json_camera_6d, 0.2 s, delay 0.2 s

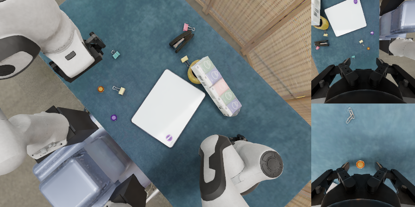R 301 191 806, -1 10 100, -75 66 -7, 85. L -205 -121 553, 0 10 99, -79 61 -7, 85. Camera 841, 0 -11 -99
{"right": {"position": [0.301, 0.191, 0.806], "rotation": [0.666, 0.743, -0.065, -0.746, 0.662, -0.074], "gripper": 0.085}, "left": {"position": [-0.205, -0.121, 0.553], "rotation": [0.618, 0.783, -0.078, -0.786, 0.614, -0.066], "gripper": 0.085}}

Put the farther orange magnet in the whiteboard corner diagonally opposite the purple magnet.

{"right": {"position": [0.303, 0.184, 0.806], "rotation": [0.678, 0.732, -0.069, -0.735, 0.674, -0.076], "gripper": 0.085}, "left": {"position": [-0.205, -0.121, 0.553], "rotation": [0.618, 0.783, -0.078, -0.786, 0.614, -0.066], "gripper": 0.085}}
